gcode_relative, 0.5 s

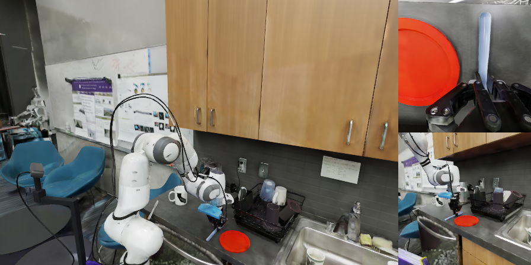R 426 -234 14, 0 -2 -100, 35 94 -2, 17. Camera -590 -442 794, 93 29 -22, 29 -96 0

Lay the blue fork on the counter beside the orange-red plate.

G91 G1 X3.6 Y-4.8 Z1.9 A-0.6 B-0.1 C-0.4 S32.0
